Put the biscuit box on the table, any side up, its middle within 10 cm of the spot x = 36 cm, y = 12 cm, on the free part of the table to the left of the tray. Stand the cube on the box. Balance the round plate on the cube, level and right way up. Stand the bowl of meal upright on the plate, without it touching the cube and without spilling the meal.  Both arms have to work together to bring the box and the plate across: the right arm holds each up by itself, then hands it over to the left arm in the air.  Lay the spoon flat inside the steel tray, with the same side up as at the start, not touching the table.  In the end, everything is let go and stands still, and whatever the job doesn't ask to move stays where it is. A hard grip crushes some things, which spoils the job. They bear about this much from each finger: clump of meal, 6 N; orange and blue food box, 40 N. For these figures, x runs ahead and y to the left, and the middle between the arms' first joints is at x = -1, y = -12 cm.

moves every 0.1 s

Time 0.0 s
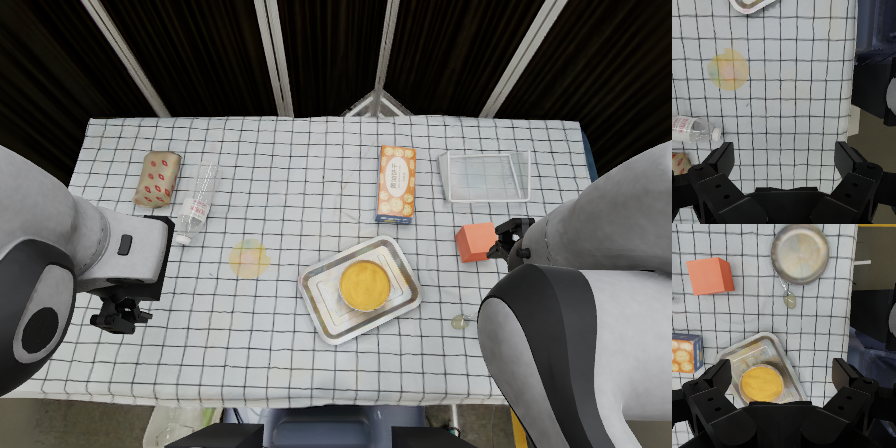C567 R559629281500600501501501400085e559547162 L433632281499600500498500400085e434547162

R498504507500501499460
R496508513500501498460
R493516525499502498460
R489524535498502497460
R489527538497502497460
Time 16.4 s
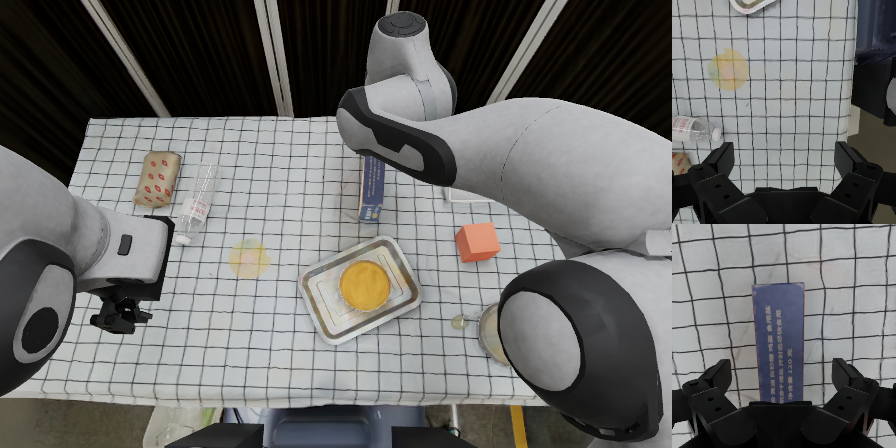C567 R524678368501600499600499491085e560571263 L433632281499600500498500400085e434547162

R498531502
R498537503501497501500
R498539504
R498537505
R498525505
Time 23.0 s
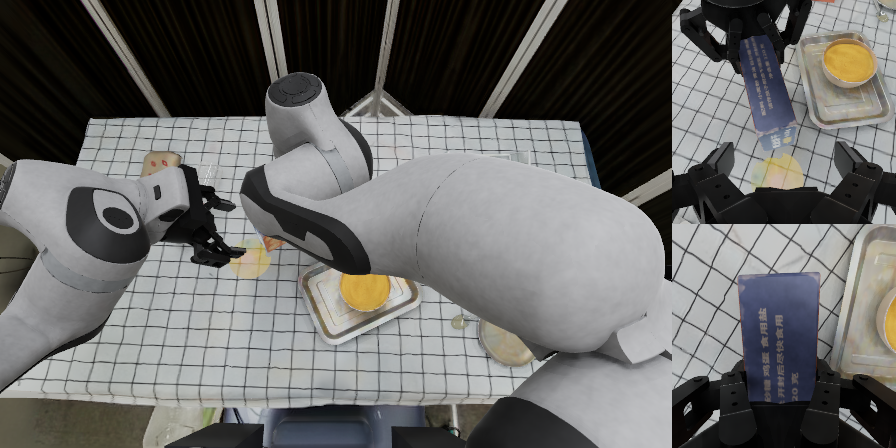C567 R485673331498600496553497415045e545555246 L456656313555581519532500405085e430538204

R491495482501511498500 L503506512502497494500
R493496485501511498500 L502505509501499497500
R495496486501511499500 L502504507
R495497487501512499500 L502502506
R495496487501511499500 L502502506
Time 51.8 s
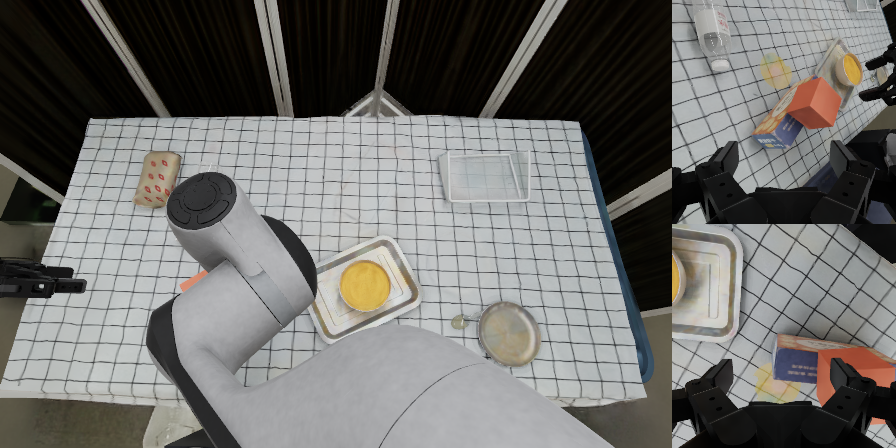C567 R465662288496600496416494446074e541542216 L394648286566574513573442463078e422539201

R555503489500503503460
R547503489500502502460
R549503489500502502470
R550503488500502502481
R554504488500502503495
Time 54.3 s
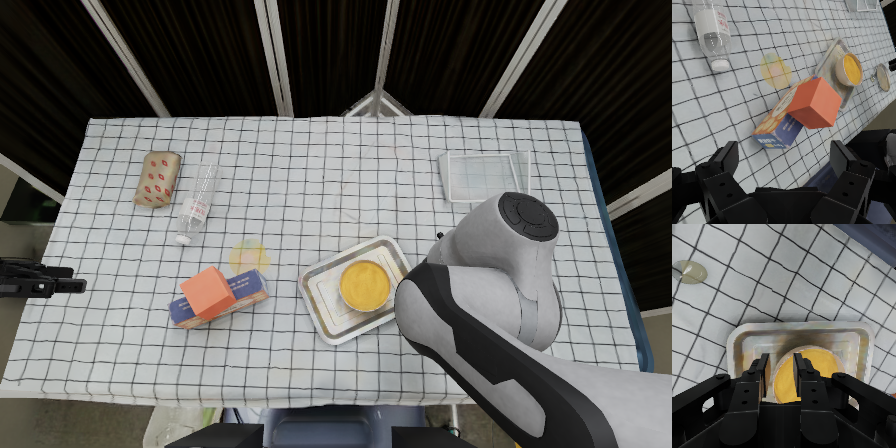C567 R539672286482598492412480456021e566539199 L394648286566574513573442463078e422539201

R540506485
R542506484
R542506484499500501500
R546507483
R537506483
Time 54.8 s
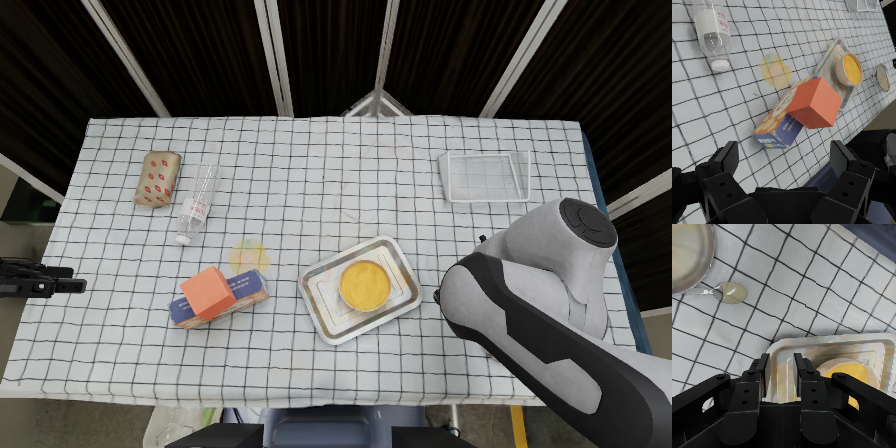C567 R553674286479598493412478457021e569539199 L394648286566574513573442463078e422539201

R539507482497500501500
R540508483497500501500
R545510483496500501500
R537509485497500500500
R540510487496500499500
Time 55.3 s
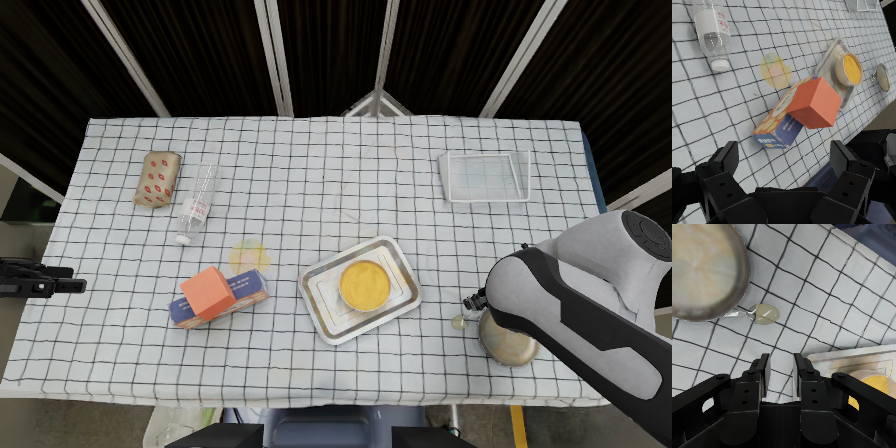C567 R569675284475597494412475460021e571539198 L394648286566574513573442463078e422539201

R542511488495499499500
R547512489495499499500
R540511489495499499500
R541512489495500500500
R541512489494500500500
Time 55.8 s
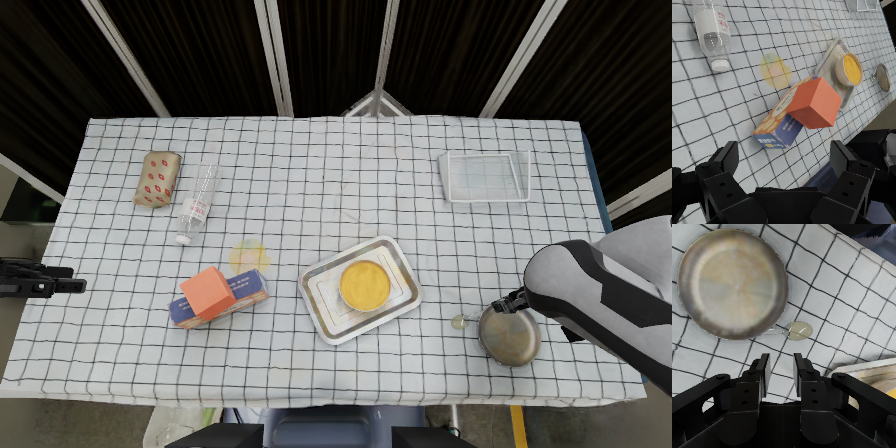C567 R583677283475597494412475461021e572539202 L394648286566574513573442463078e422539201

R545512489494500501500
R535511491495500502500
R536512491495501502500
R537512491495501502500
R542513490495501503500
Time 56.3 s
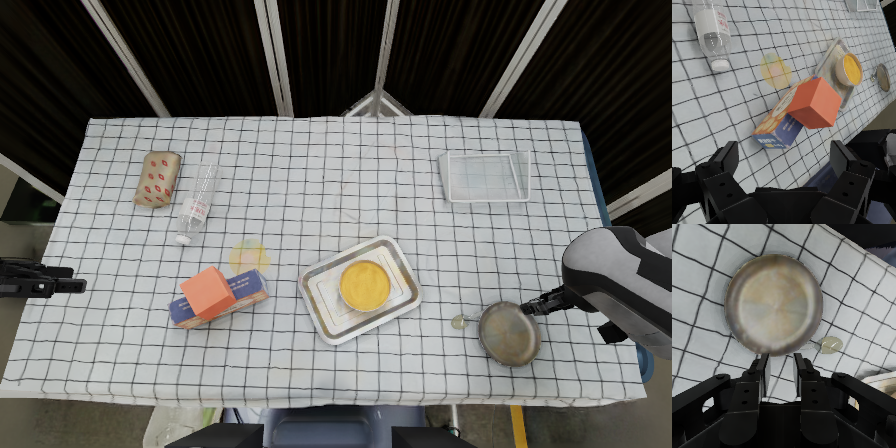C567 R598679282473596493412473462021e571540210 L394648286566574513573442463078e422539201

R533512490495501502500
R533517490494501502500
R528520491494501502500
R525522491494500503500
R524523490494500503500
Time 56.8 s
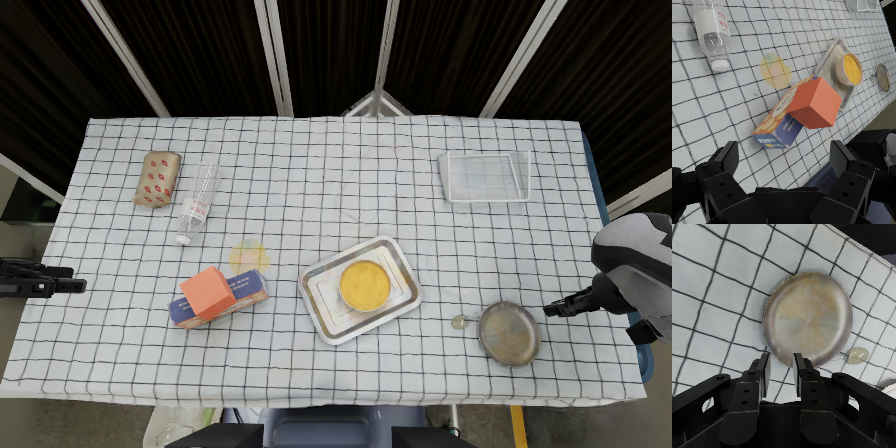C567 R611683282472596492412471463021e570542221 L394648286566574513573442463078e422539201

R519520490495500503500e503512534
R511520491495501503500e505511528
R503519492496501504500
R497517493497501504500
R496516494497501504500
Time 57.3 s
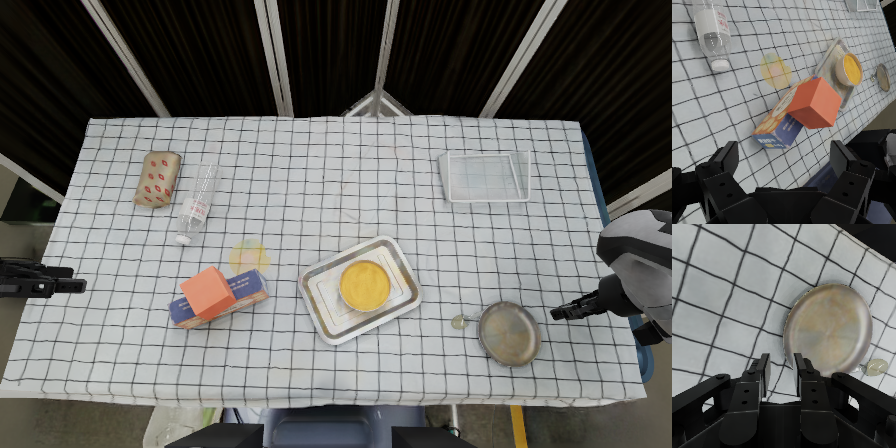C567 R616688281472595490412470464021e570546230 L394648286566574513573442463078e422539201

R495516494497501504500
R496516494497501504500
R497516494497501504500
R497513493497501503500
R497510494497501503500
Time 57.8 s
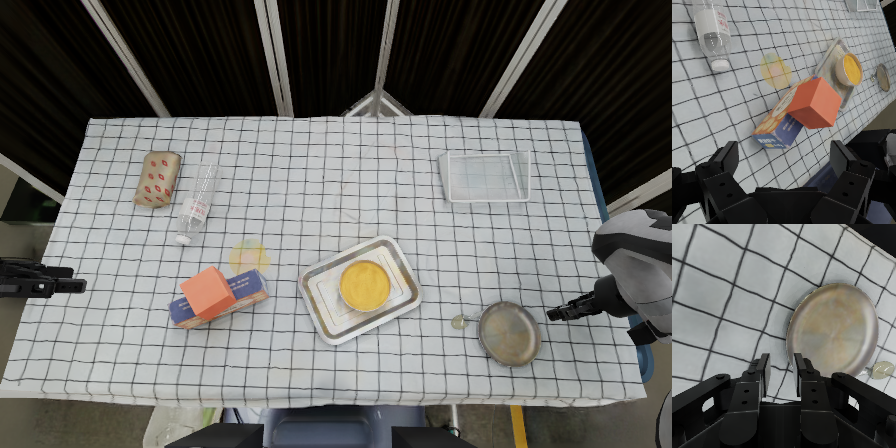C567 R616691281471595489412469465021e570548234 L394648286566574513573442463078e422539201

R496508494498501503500
R495506495498501503500
R495505494498501503500
R495505494498501503500
R496505494498501503500
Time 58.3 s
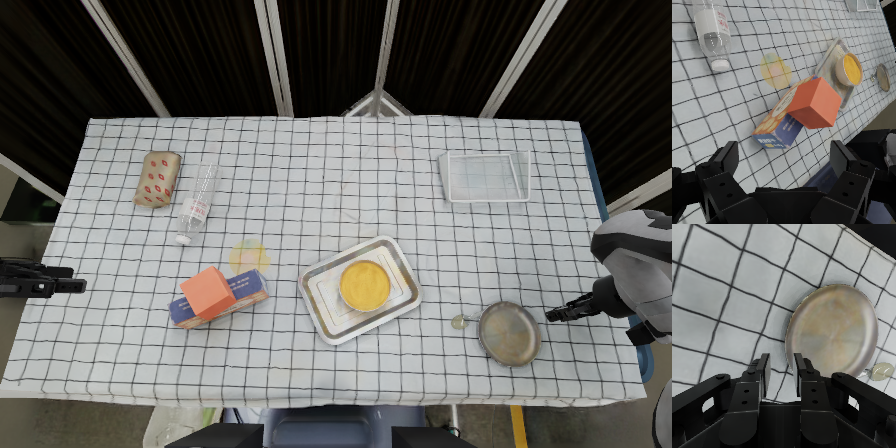C567 R616692280469594488412467466021e570548235 L394648286566574513573442463078e422539201

R497504496
R499502498
hold
hold
hold
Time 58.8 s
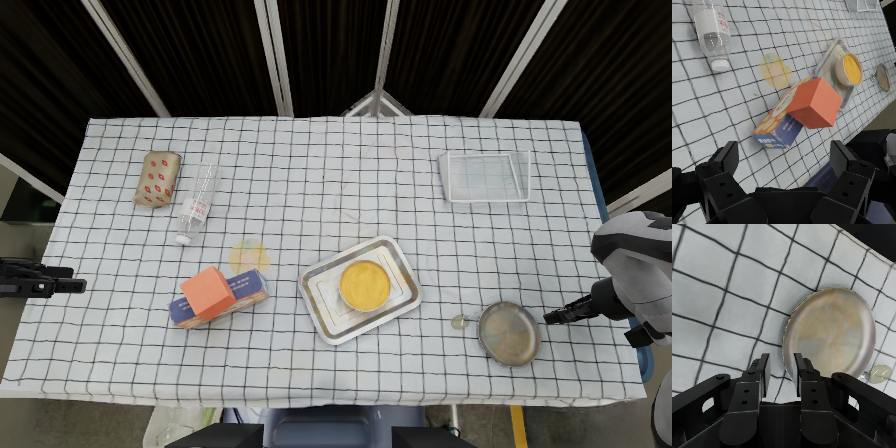C567 R615693279468594487412465467021e571549236 L394648286566574513573442463078e422539201

hold
hold
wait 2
R496506498
R493513497
R490519495
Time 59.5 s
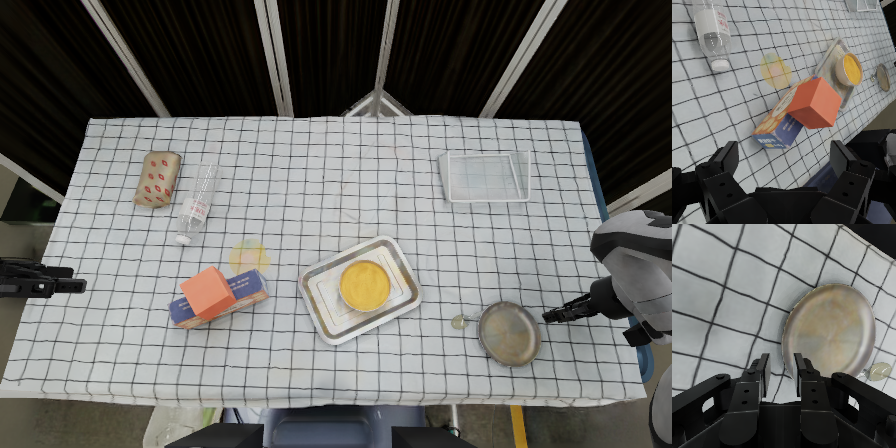C567 R615693280467594488412465467021e571549236 L394648286566574513573442463078e422539201

R490522493
R492521492
R494518492
R496514493
R498509494
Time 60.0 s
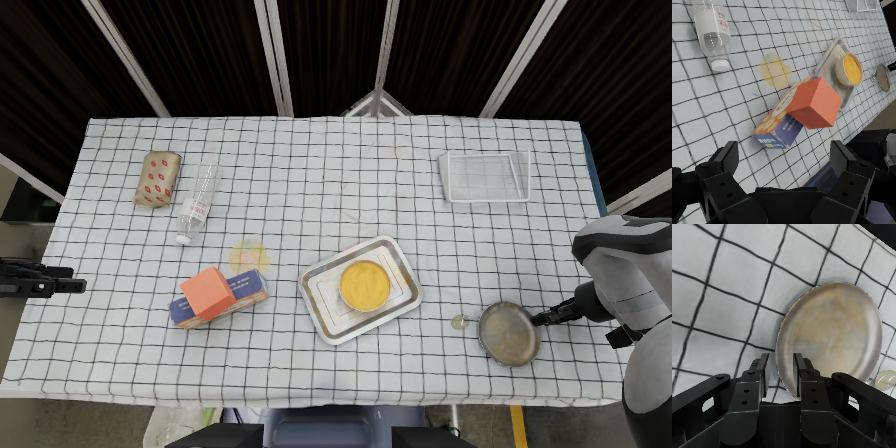C567 R611700279466593486413464467021e570552241 L394648286566574513573442463078e422539201

R498508494
R497508494
R496509494
R496510494
R497508494
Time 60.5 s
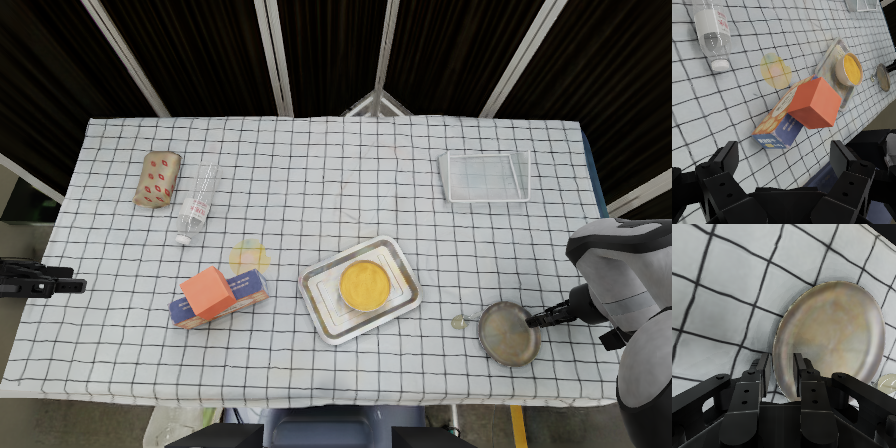C567 R610702278466593487413464467021e570552242 L394648286566574513573442463078e422539201

R499506495
R500504495
R501503496
R501503496
R501503496
R501502496
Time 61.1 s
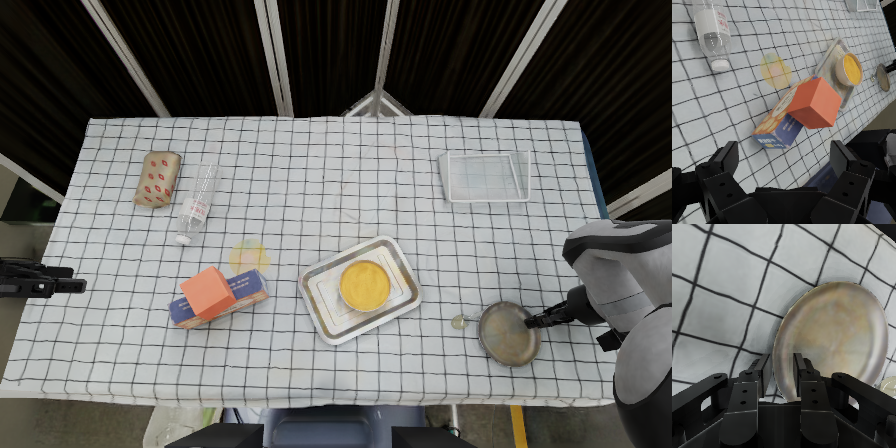C567 R610703278467594487413465467021e570553243 L394648286566574513573442463078e422539201

R500502496
R499501496
R499500496
R498499497
R498498498
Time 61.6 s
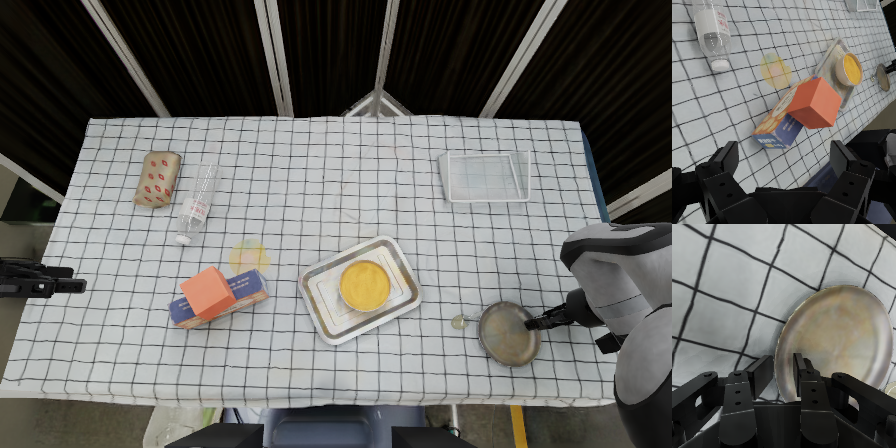C567 R610704277468594487412466467021e570553243 L394648286566574513573442463078e422539201

R498498499
R498498500
R498498500
R498498500
R498498500
R498498500
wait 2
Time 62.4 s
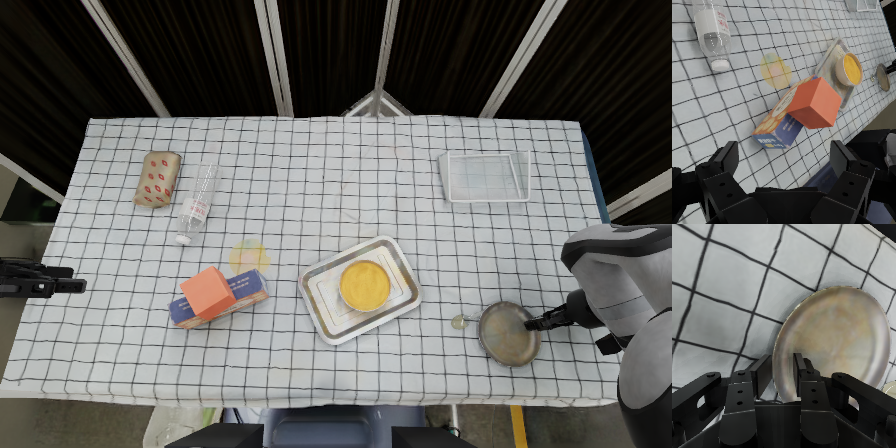C567 R610704277468594488412466467021e570552242 L394648286566574513573442463078e422539201

hold
hold
hold
R499499500500500500479
R497499499500500500479
R497499499500500500481
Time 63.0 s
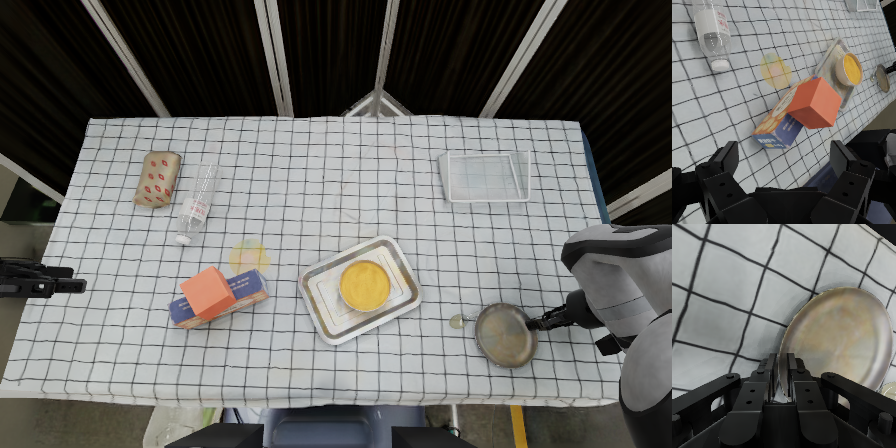C567 R609703277467594488412465467009e570552242 L394648286566574513573442463078e422539201

R499499500500500499491
R501501500500500499492
R502501501500500499492
R502490501499500501492
R502480501498500502492
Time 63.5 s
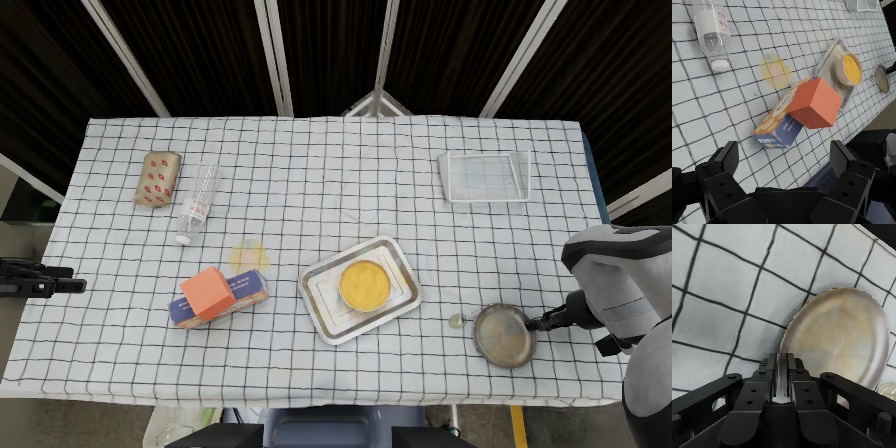C567 R608703276466593487413464466008e570551240 L394648286566574513573442463078e422539201

R502465502498500504492
R504453505498502504493
R505452507499503503493
R504449509500503503494
R502448509499503503495
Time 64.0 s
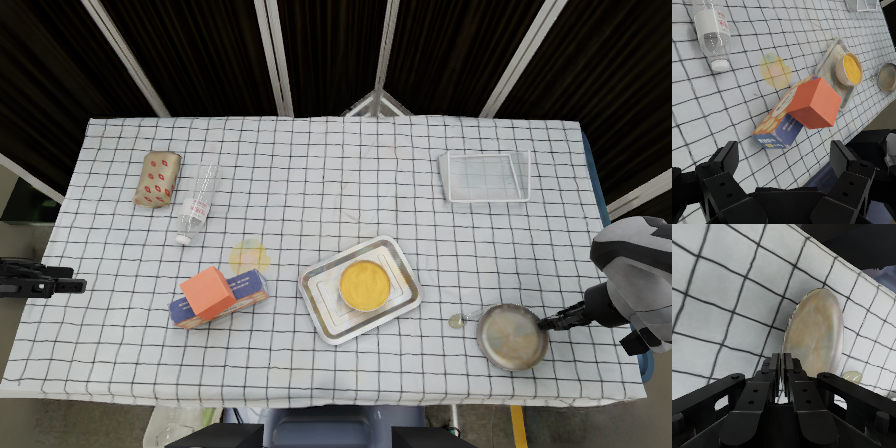C567 R608689275461591484416458465004e571546230 L394648286566574513573442463078e422539201

R502454508499503503500
R495454510498503503500
R488454511498503503496
R486459511498503503496
R477465514498503503496
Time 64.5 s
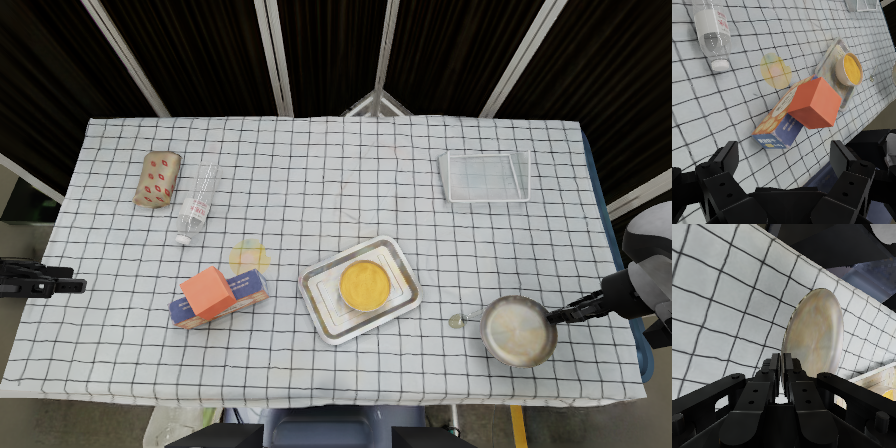C567 R604674277456588483419453466004e571542218 L394648286566574513573442463078e422539201

R470470515498503503496
R464474516497502502496
R473482513497502501496
R469487512498502501496
R466491511498502502496
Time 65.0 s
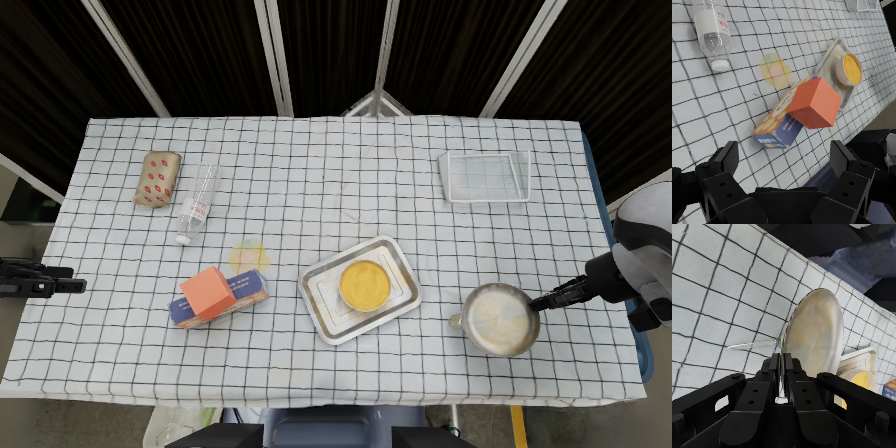C567 R592668281453586481420449467004e570540213 L394648286566574513573442463078e422539201

R459492512498503503496
R465492511498503503496
R462491514499504504496 L504501501499498499460
R459490516499505504496 L508501501497496498460
R454490518499505505496 L511501502496494497460
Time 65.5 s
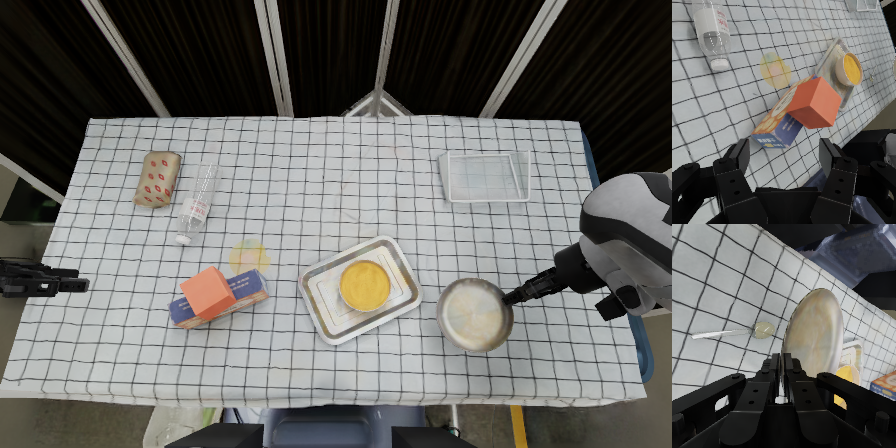C567 R579667284451584478422446467004e569540212 L395648285566574513573442464052e422539201

R463491515499505504496 L511500502496494497472
R461491515499504504496 L517499504496492497488
R459491516499505505496 L522498506496491497500
R453490517499505505496 L528498507495490496500
R463491514499505504496 L524497506497492498500
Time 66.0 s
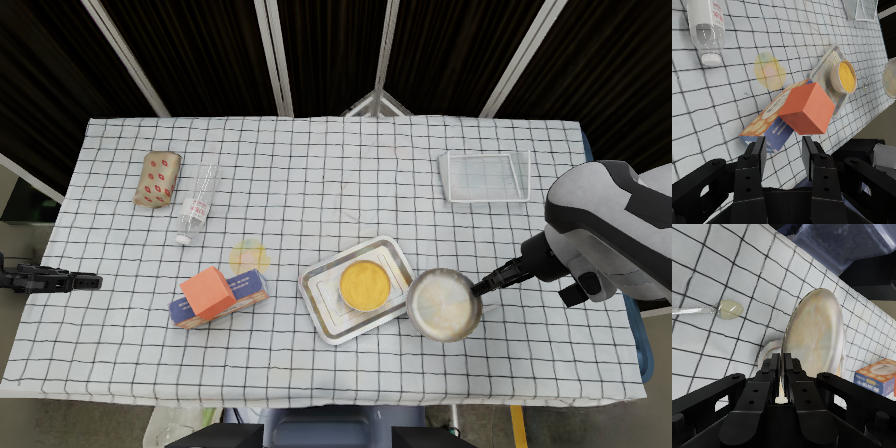C567 R565665288448582477424443468004e567540212 L400649286568572512572436472032e423539201

R461491515499504504496 L527496506497491498500
R459490516499504505496 L531495506498490498500
R454490518499505505496 L536495507497489498500
R464491516499504504496 L530495505498491499500
R462491517498504504496 L532495505498491499500
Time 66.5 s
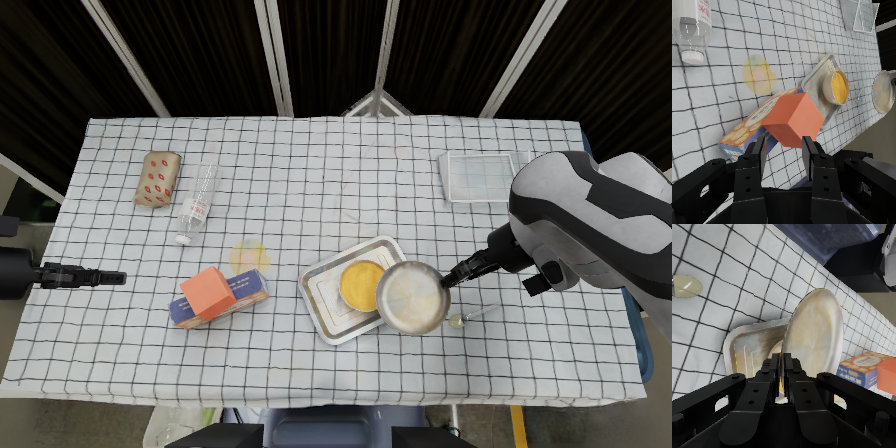C567 R550664291444579476427439469004e565540213 L409650287570570513571433480032e424539198

R461491519498505504496 L533494505498490499500
R455491522498505505496 L537495506497489498500
R465493520498504503496 L530495504498491499500
R463493522498504503496 L531495504498491499500
R461494524498504503496 L532495504498490498500
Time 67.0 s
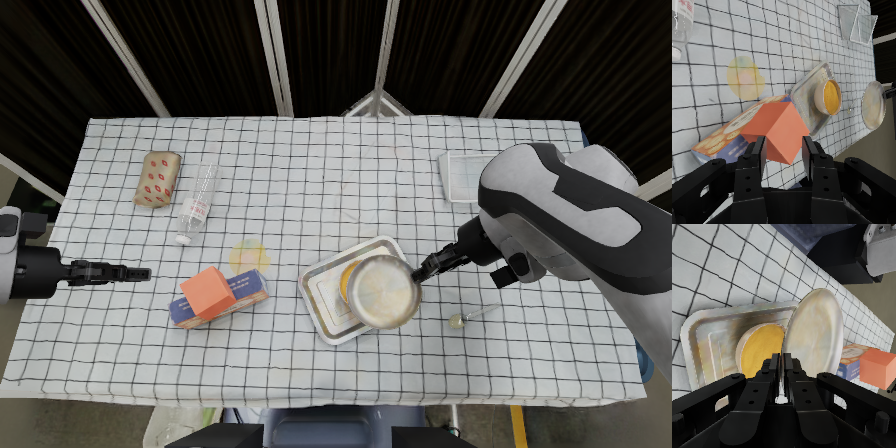C567 R537661293440576475430435470004e563540214 L419650289571569515570430488032e426539194

R456495527498504504496 L536496505497489498500
R465497525498504503496 L530496504498491499500
R464499526498503502496 L531496503497491499500
R461499527497504503496 L532495504497490499500
R456498529497504503496 L535495505497489498500
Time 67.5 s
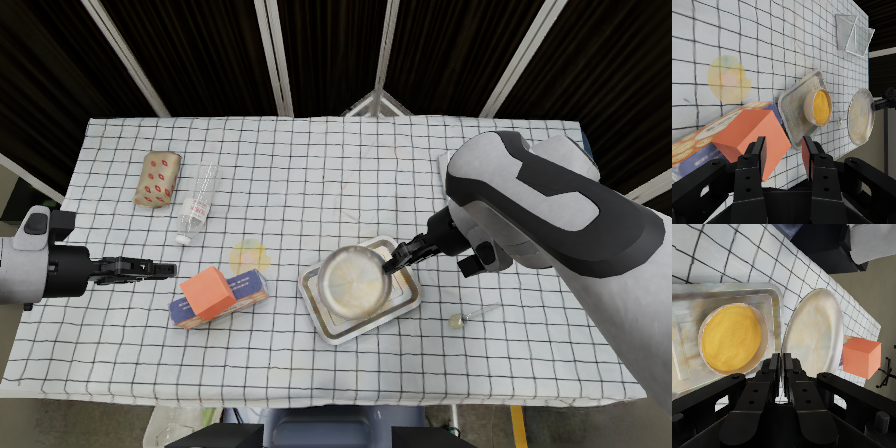C567 R525659296437574475432432471004e560540216 L429650290572567517569428496032e427539191

R464499526497504502496 L528496503498491499500
R462499526497503502496 L529496502497491499500
R459498527498503503496 L530496503497490499500
R455497528498504504496 L533496504496489498500
R463498526498504503496 L528496502497491499500
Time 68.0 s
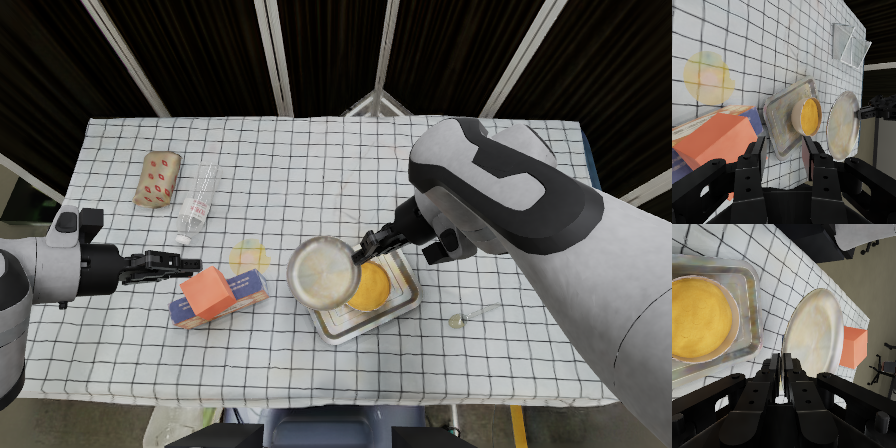C567 R509658300434571473435429472004e556542221 L440651292573566520566425506032e428539189

R465499525497503503496 L525496501497491499500
R469499524497504503496 L521496501498491499500
R470499524497504503496 L518495501498491499500
R472498522497504503496 L517496500498492499500
R475498521498503503496 L514495500498492500500
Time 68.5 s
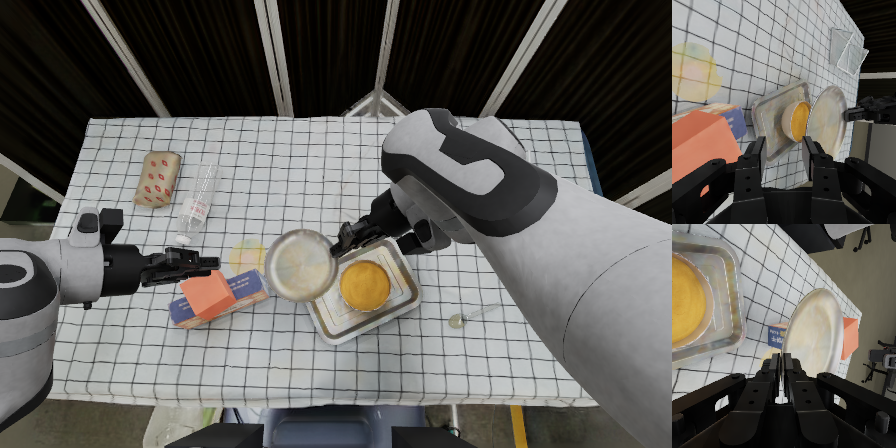C567 R500657303433569473437427473004e552543224 L447651293573565522564424512032e429539187

R479498519498503502496 L512495500499493500500
R482498518498503503496 L511495500499493500500
R483497518497503503496 L510495500498492499500
R483497517497503504496 L510496500498492499500
R483497517497503504496 L510496500497491499500
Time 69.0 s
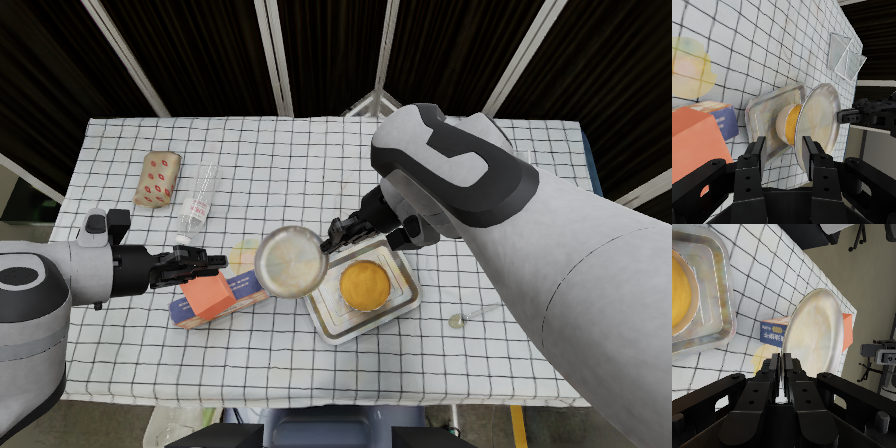C567 R496657304431567472438426474004e551544226 L450651294573564524562423517032e429539187

R483498517497503504496 L510496500497492499500
R486499516498503503496 L508496499498493500500
R488499516498503502496 L506495499499494501500
R490499515498503502496 L504495499500495501500
R491498515498503502496 L503495499501496501500
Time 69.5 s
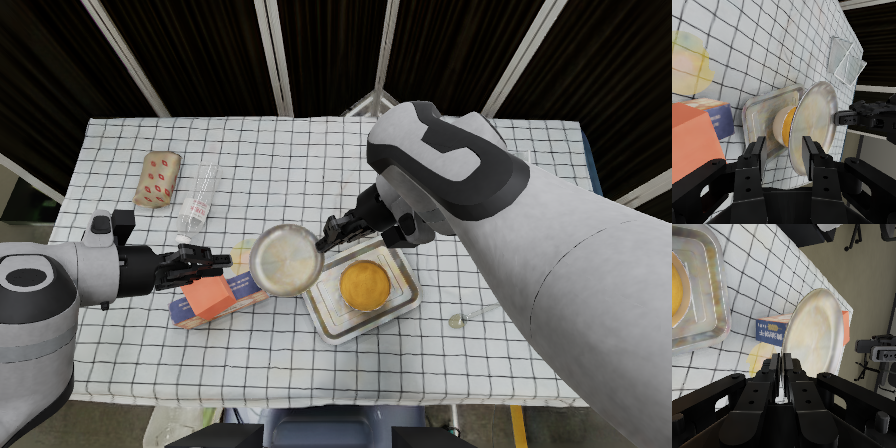C567 R494657305430566471439425475004e550544227 L452651294573564524560423521032e430539186

R492498514498503502496 L503495499501496501500
R492498514498503502496 L503495499501496501500
R494499513499502501496 L503495498500497501500
R496500509 L502496498
R498501505 L501497499
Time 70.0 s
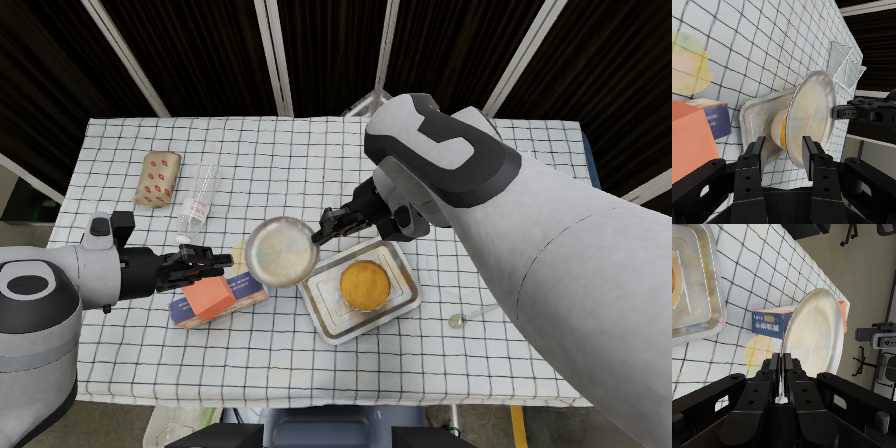C567 R492656308429564472440424477004e549545229 L453650293572564527560423523032e430540183

hold
hold
R502498498 L499502501
R502497498 L499502501
R501497498 L499502501
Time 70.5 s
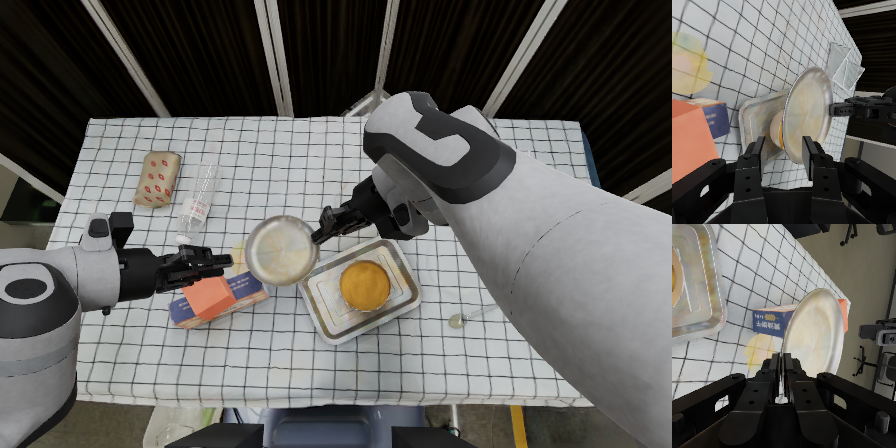C567 R492657309429564472440423477004e548546230 L453649293571564528560423523032e430540182

R500498498 L499502501
R500498498 L499502501
R500498498 L499502501
R500498498 L499502501
R501498498 L499502501
R501498498 L499502501
R501499498 L499502501
R501500498
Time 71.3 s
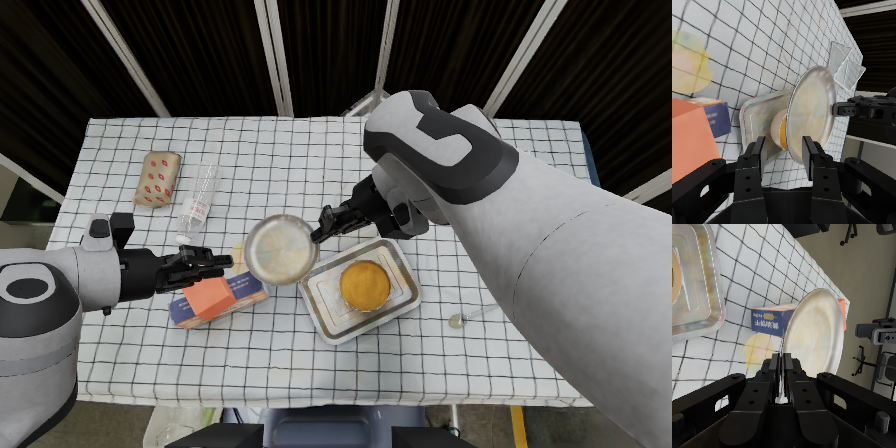C567 R492656309429564472440423477004e548546230 L453650293571564527560424523032e430540182

R501501497
R501501497 L499499502
R501501498
hold
hold
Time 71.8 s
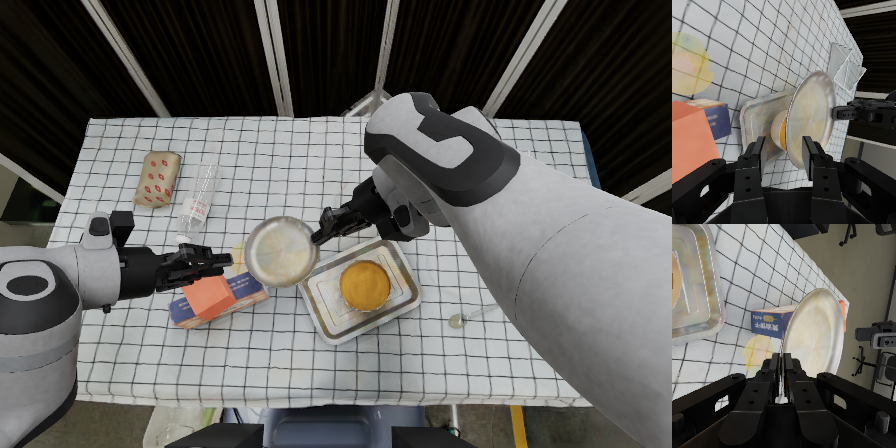C567 R492656308429564472440423477004e549545230 L452650294571565527560424523032e430540183

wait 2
L506505501
L511509503
L515512505501500501500
L517513507
L515513507
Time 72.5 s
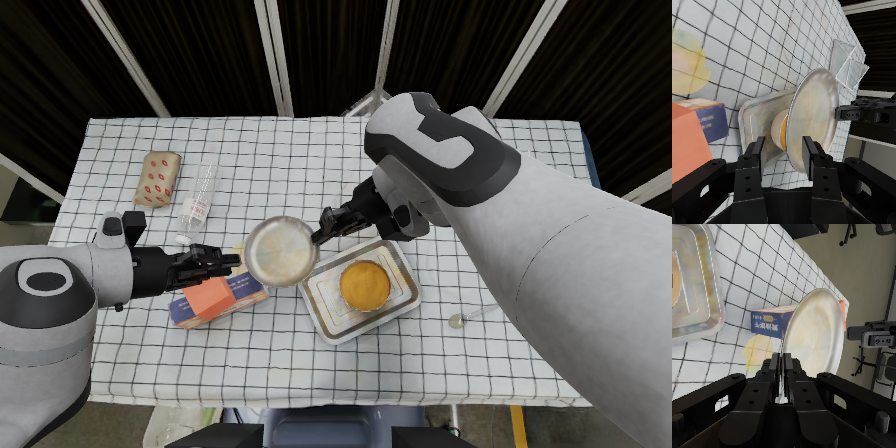C567 R492656308428564472440423477004e549545229 L456652294571565526561424523032e430539186

L511510506
L508508506
L507506506502499501500
L507505507503499501500
L508506507503499501500
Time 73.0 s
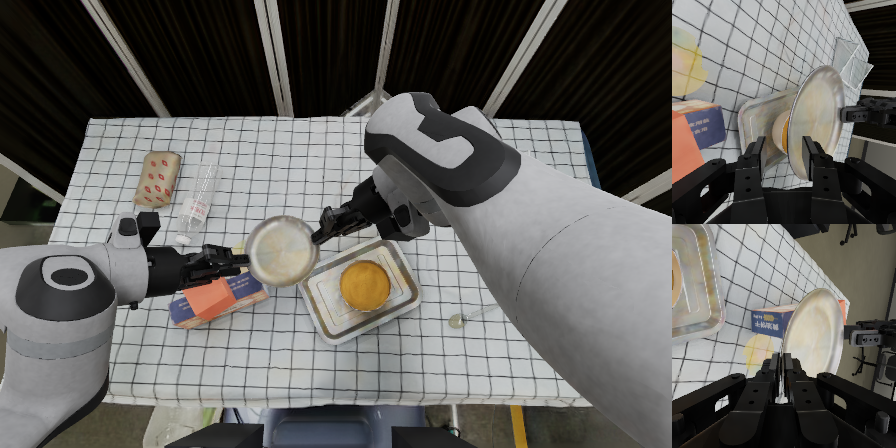C567 R492656309429564473440423477004e549545229 L459655295571566526562425522032e430539189

L508506507
L506505505
L504503505
L502501504
L501500504
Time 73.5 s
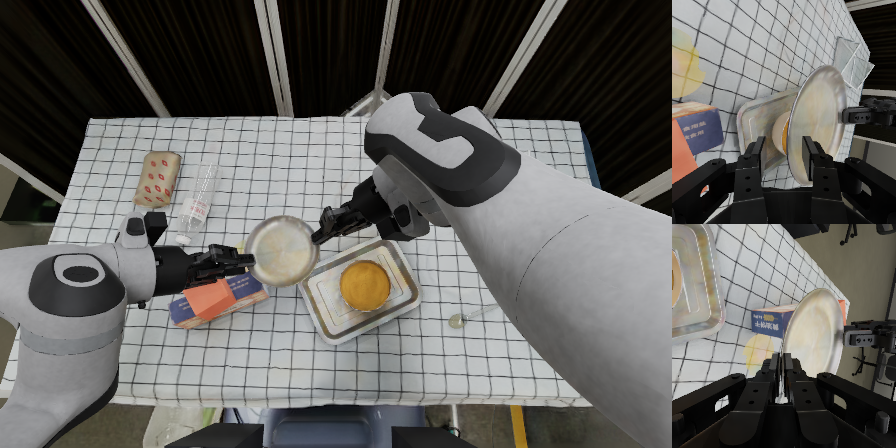C567 R492656309429564473440423477004e549545229 L460657296571566526562425522032e430539191

L501500504501498500468
L501500503501498500468
L502500502501498500470
L502501501501499500486
L501501500
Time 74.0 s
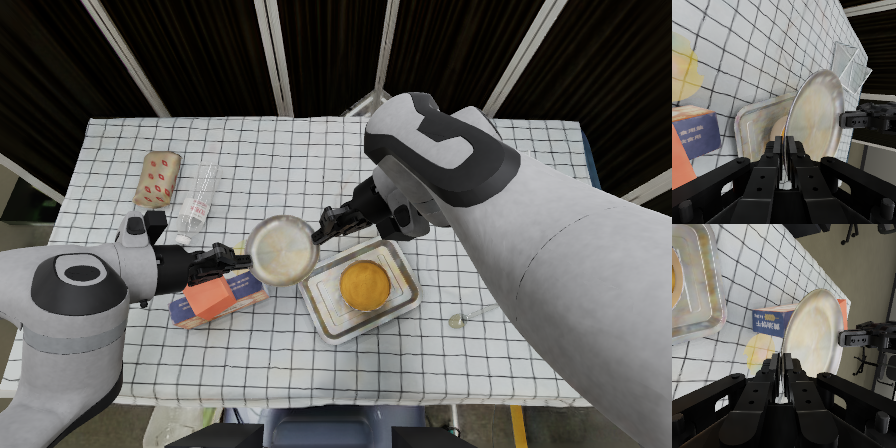C567 R492656309429565473440424477004e549545229 L460656297570565528561424522004e430539191

L500501499
hold
hold
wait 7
R500500499499500501531
R500499499499500501531
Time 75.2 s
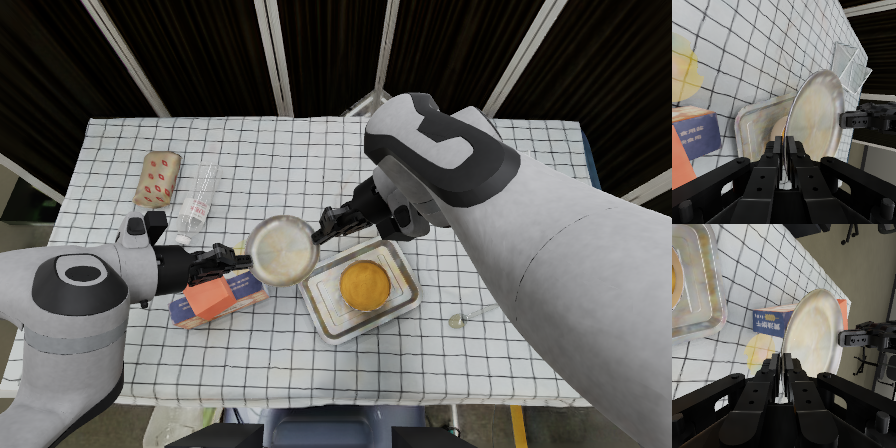C567 R492656308429564472440423477011e549545229 L460657297570566528562425522004e430539191

R499499499499500501531
R501500503500501500517
R502501504501501499505 L500497501
R502501504 L500496502
R502501504 L500496502
R501501504 L500496502
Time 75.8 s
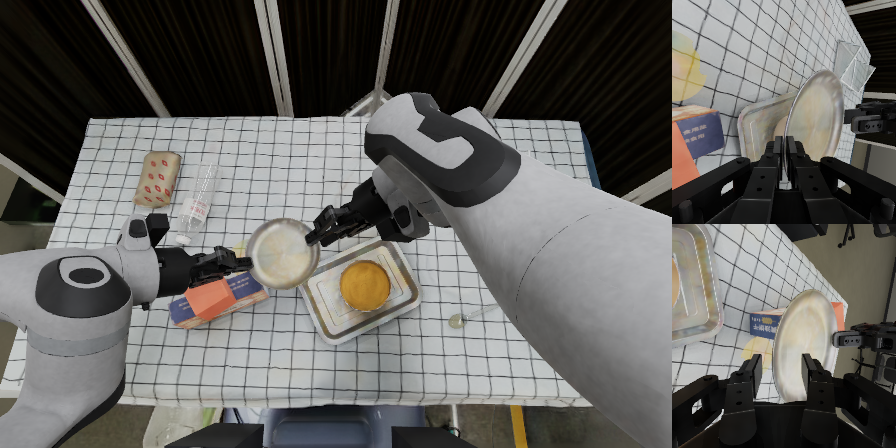C567 R492656308428564472440423477035e549545229 L461657296570566528563425521004e430539191

R501501504 L500496502
R500501503 L500496502
L500496502
L500497501
R508493503 L500498500
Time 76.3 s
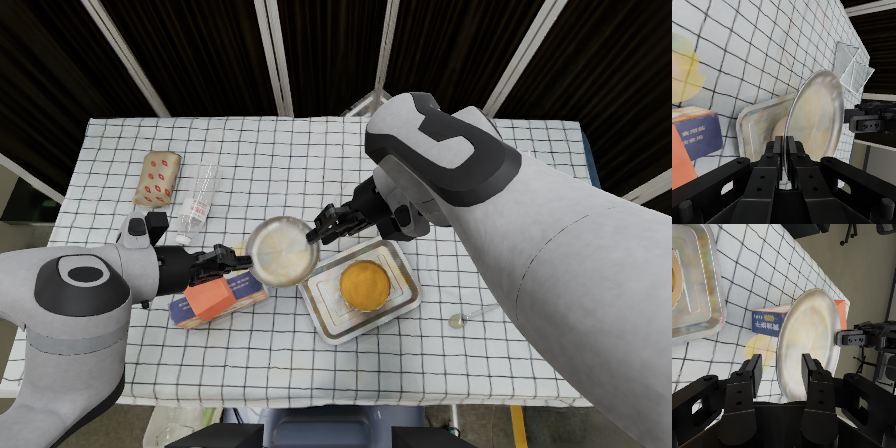C567 R492656309429564473440423477035e549545229 L461657297570566528562425522004e430539191

R516486506
R529485507501499498500
R539486505502498495500
R542501499504496490486 L491500498500504500496
R540516492506494485486 L484500496500507500496
